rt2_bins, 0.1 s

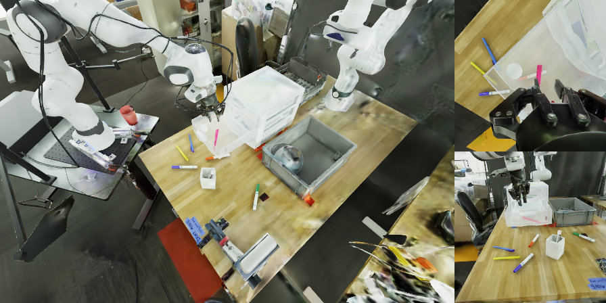R 617 160 242, 14 6 -99, 97 18 15, 32. Camera 861 -492 924, -16 57 -81, 97 26 0

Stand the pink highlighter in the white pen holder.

0 128 128 128 128 128 127 157
